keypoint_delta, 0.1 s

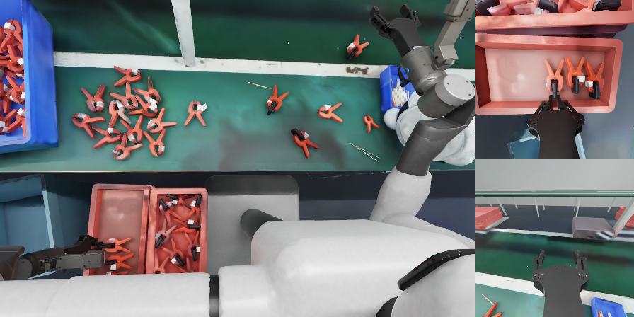R 420 492 428, -15 27 95, 99 0 16, 72. L -366 857 -182, 34 94 0, -1 0 -100, 10. Camera 718, 10 99 13, 99 -10 0

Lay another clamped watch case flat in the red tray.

L499504498500500510500501489
